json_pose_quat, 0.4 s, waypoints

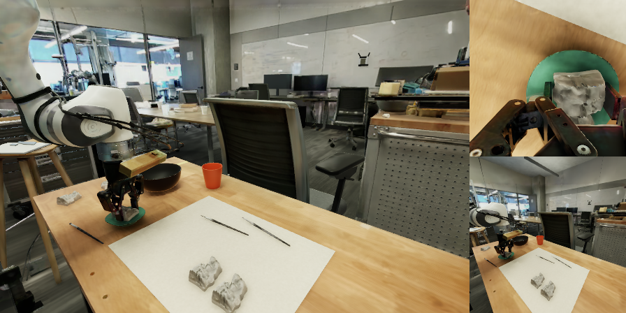R 463 158 33, 0 1 -100, -93 -36 0, 50. Camera 240 -468 387, 70 64 -31, 67 -74 -2
{"arm": {"position": [0.463, 0.158, 0.033], "rotation": [0.004, -0.824, 0.567, 0.002], "gripper": 0.050}}

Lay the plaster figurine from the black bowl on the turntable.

{"arm": {"position": [0.466, 0.161, 0.034], "rotation": [0.007, -0.824, 0.566, 0.006], "gripper": 0.068}}
